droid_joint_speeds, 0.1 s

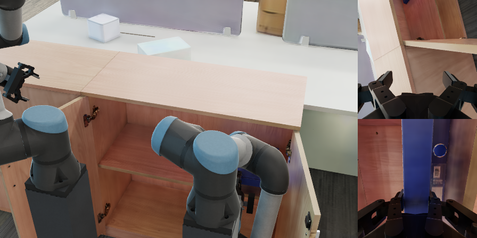R joints -207 33 67 -280 -59 90, 562 -246 69, 100 7 0, 0 0 -100, 35. L joints -137 -67 110 22 -230 -36, 341 534 504, 68 -25 -69, -65 24 -72, 85. Camera -902 -421 1336, 80 24 -55, 29 -96 0

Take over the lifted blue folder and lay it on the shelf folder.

[0.00, 0.03, -0.05, 0.02, 0.00, 0.00, 1.00, 0.00, 0.00, 0.00, 0.00, 0.00, 0.00, 0.00]
